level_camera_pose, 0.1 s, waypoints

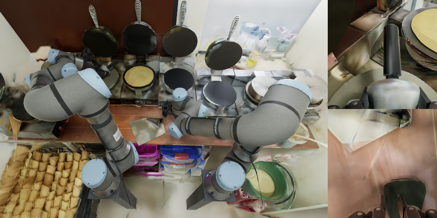R 109 985 552, 6 100 -1, 20 0 98, 22. L -366 796 848, 61 68 41, 56 -1 -83, 65. Camera 1018, 1 82 57, 100 -2 0
R527746388506600499520500598022 L409699462561568541556499417065

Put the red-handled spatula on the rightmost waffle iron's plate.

R533741388512599498520500598038 L409699462561568540556499417055
